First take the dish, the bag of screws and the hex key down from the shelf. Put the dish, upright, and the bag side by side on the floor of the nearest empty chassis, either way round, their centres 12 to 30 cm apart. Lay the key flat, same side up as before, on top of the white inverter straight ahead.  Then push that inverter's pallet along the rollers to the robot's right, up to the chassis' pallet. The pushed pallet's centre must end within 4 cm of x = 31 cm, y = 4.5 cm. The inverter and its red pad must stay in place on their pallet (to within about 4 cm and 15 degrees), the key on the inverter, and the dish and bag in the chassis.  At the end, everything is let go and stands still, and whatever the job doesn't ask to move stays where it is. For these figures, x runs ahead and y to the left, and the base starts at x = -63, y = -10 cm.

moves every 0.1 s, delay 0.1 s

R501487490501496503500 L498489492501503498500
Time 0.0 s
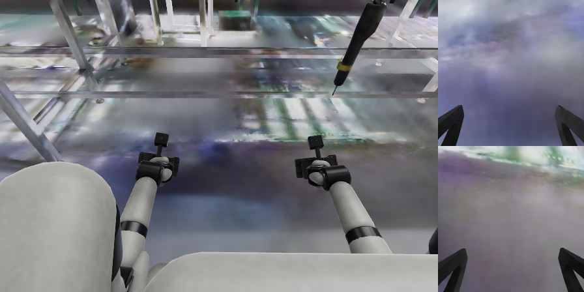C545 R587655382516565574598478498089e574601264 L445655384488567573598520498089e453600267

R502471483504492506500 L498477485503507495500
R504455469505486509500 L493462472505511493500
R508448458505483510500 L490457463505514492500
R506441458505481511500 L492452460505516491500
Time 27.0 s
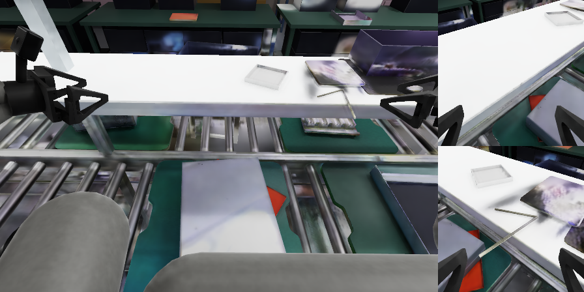C545 R591560351439532573577500564089e604585242 L434559353562531572576501435089e421584243

hold
L515500502499501501460
L530500505498502501460
L551499508498505502460
L560498510499506503472
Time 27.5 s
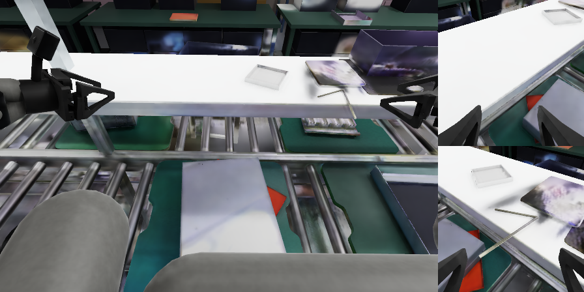C545 R591560351439532573577500564089e604585242 L441560354562534571575500434046e421583245

L565497510499506503488
L563496510499506503500
L563495510499506503500e487478527
L563495510499505503500e482467529
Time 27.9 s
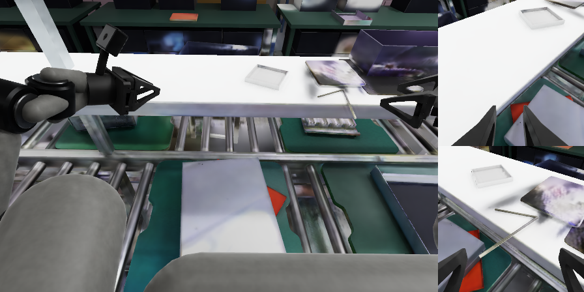C545 R591560351439532573577500564089e604585242 L467562358567538564569500428026e421581255

L562496510500505504500
L562494510500506504500
L562491512500506503500
L559491515500504503500
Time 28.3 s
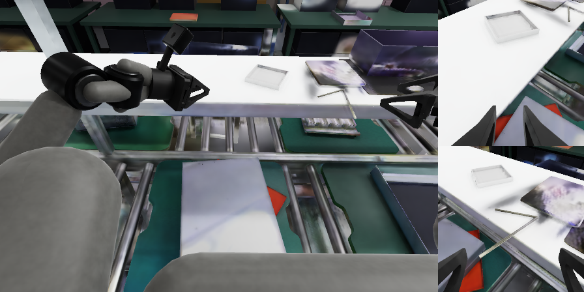C545 R591560351439532573577500564089e604585242 L494563361571543556563499422026e419572269

L560492515500504503500
L563492513500505502500e532486545
L563492513500505502500e536485543
L562492514500505502500
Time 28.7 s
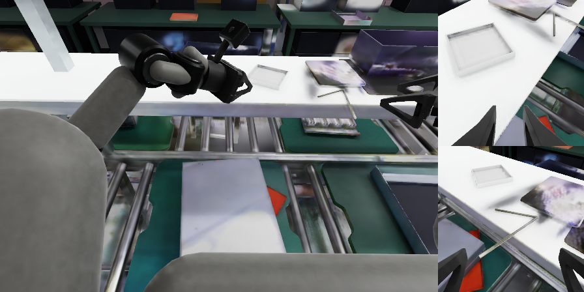C545 R591560351439532573577500564089e604585242 L519564366572548550557500418026e431568287

L564492513500505502500
L566494511499505503500
L566495511499506503500
L566494511499506502500
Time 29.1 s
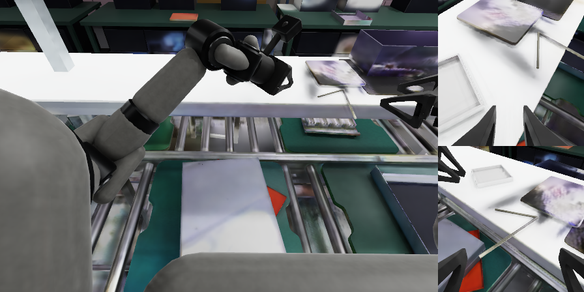C545 R591560351439532573577500564089e604585242 L544564371573552544552500415026e449563301

L559494509499506501500
L555494505499506501500
L541494504499504501500
L531495502
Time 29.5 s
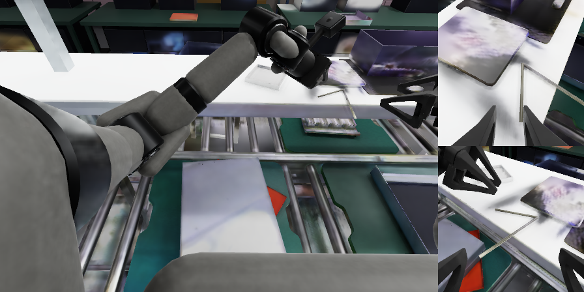C545 R591560351439532573577500564089e604585242 L565564375574556539547499412026e465556308

L517496500
L507499499
hold
hold
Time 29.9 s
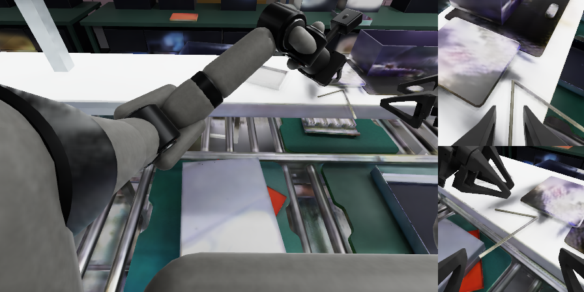C545 R591560351439532573577500564089e604585242 L571563375574556537545499411026e471553310

hold
L506508503500502500500
L512516504501503500500
L511521503
L510518500500502499500
L506515499
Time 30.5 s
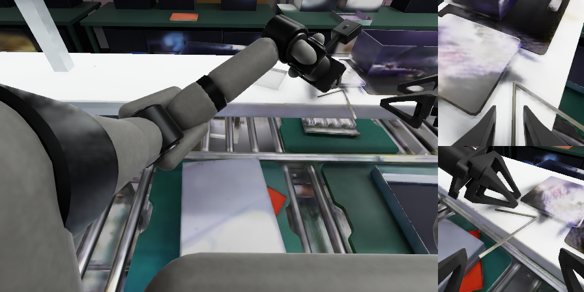C545 R591560351439532573577500564089e604585242 L574568377575555537543501410026e473553310

L502516499
L501511499
L500510499
L500506499499500500474
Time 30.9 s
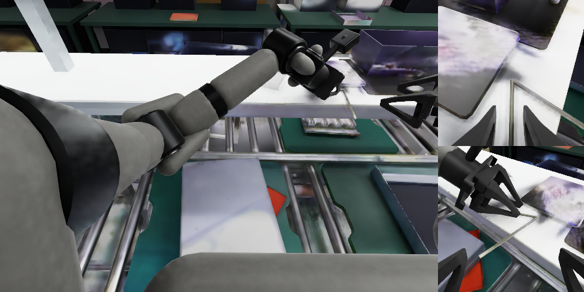C545 R591560351439532573577500564089e604585242 L575573377576555536543501409026e473555309

L500504499499500500474
L500502500499500500488
L500502499
L499503500
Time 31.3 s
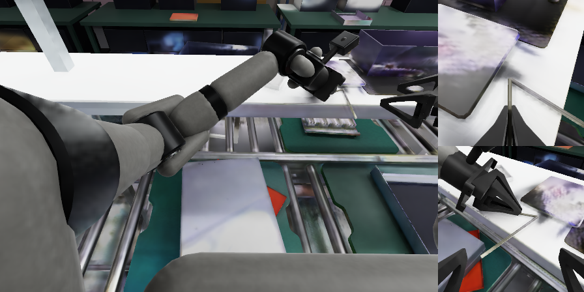C545 R591560351439532573577500564089e604585242 L575573377576555536543500409004e473555309

L499502500
L499490500
L500477500
L500474499
L503471499
L504482497
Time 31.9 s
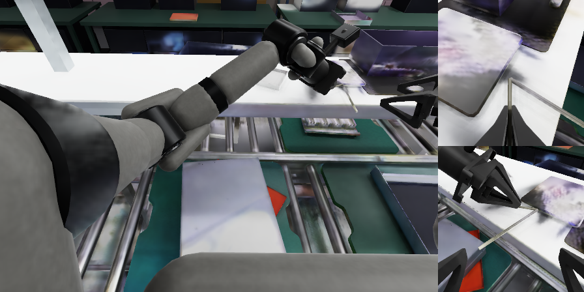C545 R591560351439532573577500564089e604585242 L574569377575556535543499410004e473553310

L503489498
L502493498
L502493498
L501494499
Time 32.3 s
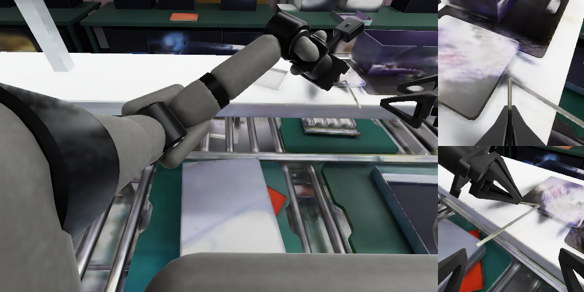C545 R591560351439532573577500564089e604585242 L575567377575556535543499410004e474552310

L501495499
L500497500
hold
hold
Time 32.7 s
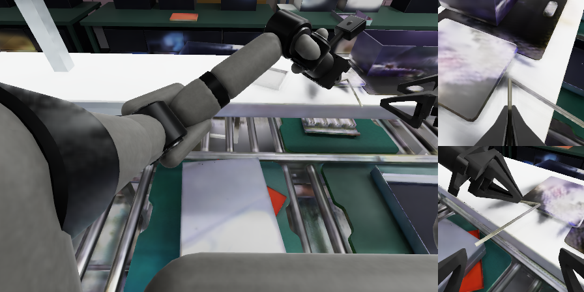C545 R591560351439532573577500564089e604585242 L575566376575556535542500409004e473552310

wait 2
L492498486500506500497
L483498471500512500497
L470501455500519501497
L461506447500523502497
L455514451500522502497
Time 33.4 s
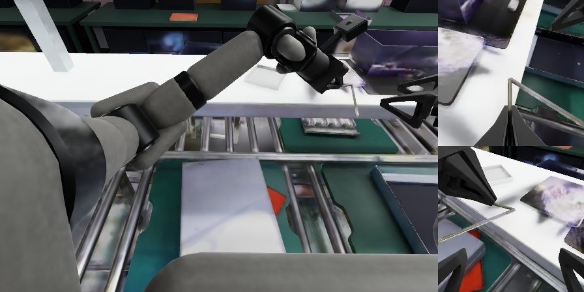C545 R591560351439532573577500564089e604585242 L569563362582554519522500403004e461552308

L454522458500519502497
L454544473500509502497
L455558486
L457569492498498501497
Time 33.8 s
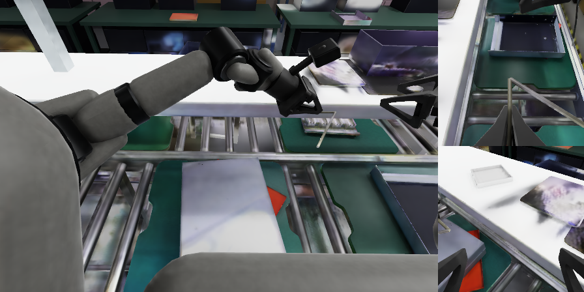C545 R591560351439532573577500564089e604585242 L553571347584554501500502400004e440551300

L458568495
L461565493
L461565492
L460568493
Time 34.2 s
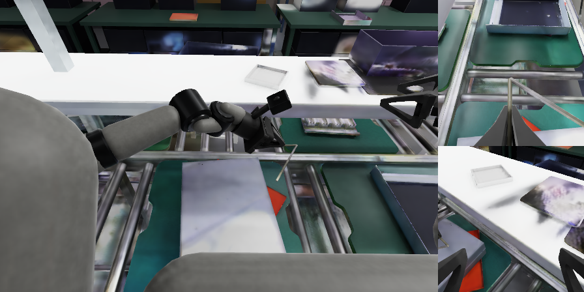C545 R591560351439532573577500564089e604585242 L538595345584554503501503400004e429559288

L459569493497498501497e488520473
L463566491497499501497e492521476
L466563491
L478552495
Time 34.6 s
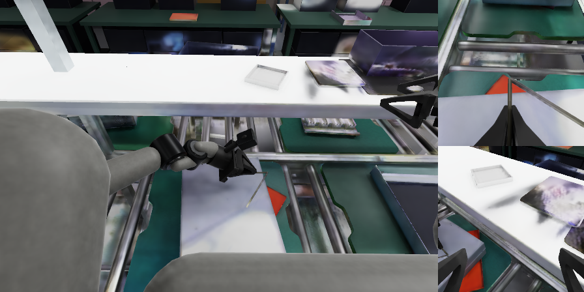C545 R591560351439532573577500564089e604585242 L523621343584555502502501400004e424566279

L490542496
L500527496
L503516497
L501508499500500500523
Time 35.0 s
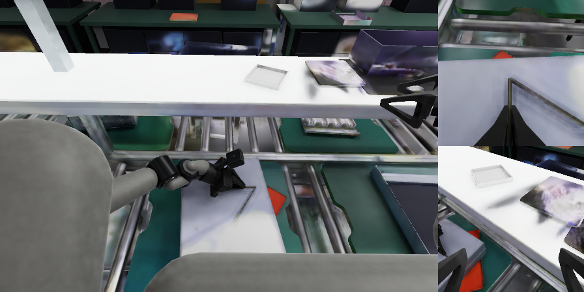C545 R591560351439532573577500564089e604585242 L519635342583555502503500400004e426572277

L499504499500500500523
L499503498500500500517
L499503498
L499503497
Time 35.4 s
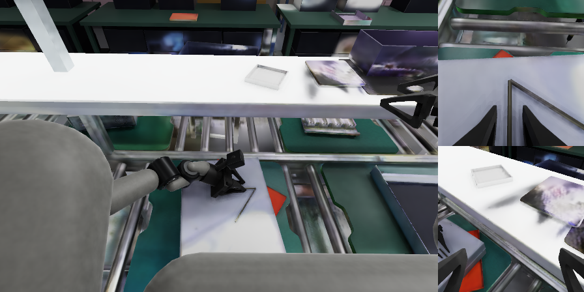C545 R591560351439532573577500564089e604585242 L519636343583555502503500400025e427572277

L499503497
L499502498
hold
hold
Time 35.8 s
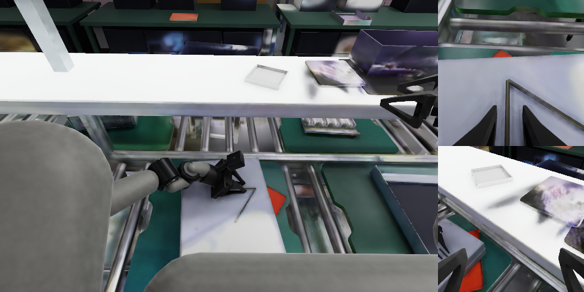C545 R591560351439532573577500564089e604585242 L519636342583555502503500400025e426573277

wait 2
R497503511499504500460 L500493500
R494506521498507500460 L500485500
R490504543495511498460 L495473500500500501540
R489498561492515495460 L490464501501500503540
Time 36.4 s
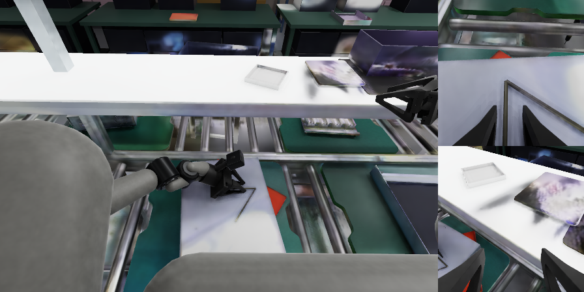C545 R590563358445535576581502558047e604583247 L519634341583555502502500400032e425570276

R487491569492515493470 L465476499501500512540
R491485570493515492487 L444491496500500520528
R492485562494513494500 L430501493498499525516
R491486555495512495500 L428501492498500526505
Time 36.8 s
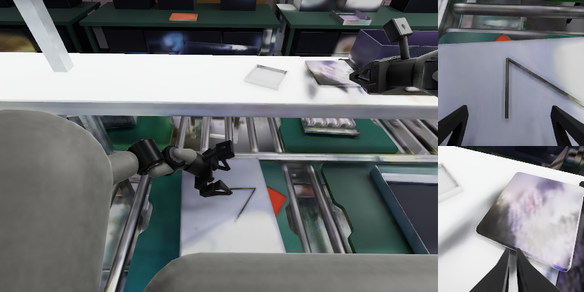C545 R584565384464550579591502541007e605574271 L504627341572569503503501400082e417557275

R494488540497509496500 L430499492499501525500
R493490528498505498500e489479526 L429499493500500525500
R497494514499503499500e497487511 L430503492500500525500
R500497505 L431505491499500525500
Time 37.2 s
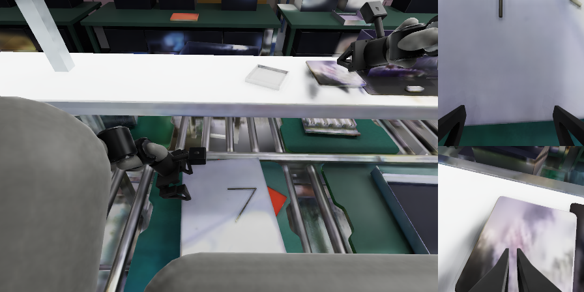C545 R583563398475556579595500530008e600566285 L475629338543590502502501400085e412542271

R499496501 L434512491499500519500
R498499500 L436518492499500512500
R498499500 L438529491499501503500
R499499500 L440536488498501497500
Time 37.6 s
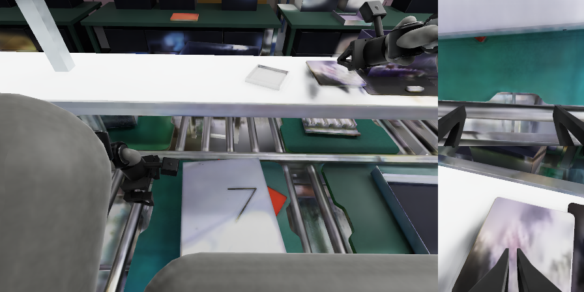C545 R584563399476556579596500529008e599564286 L450635336523597501500501400085e410536267

L451535490499500495500
L461531493500500496500
L477522495500501497500
L486515498500500497500
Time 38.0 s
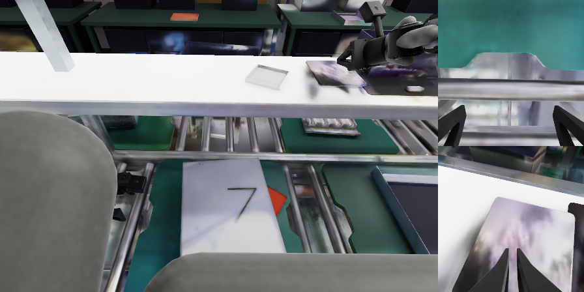C545 R583563399476556579596500529008e599564286 L430648332527596499499499400085e409540265

L497505502
Re504496498 L500501502
Re504496498 L503499502
R502499500 L503498502
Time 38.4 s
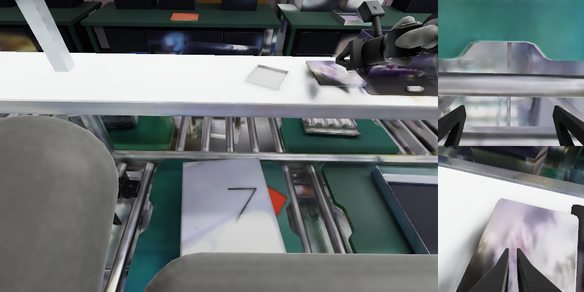C545 R582563399475556579596501530008e600564286 L427651331529596499499499400085e409543265

R503498501 L502498502
R502499501 L502498502
L502499501
L501499501
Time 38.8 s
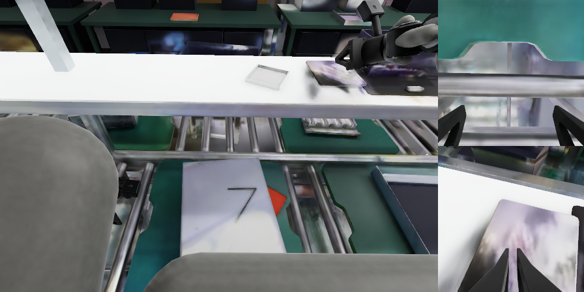C545 R582562399475556579595500530008e600564286 L427651331529596499499499400085e409543265

hold
hold
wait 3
R500509510
R500518520
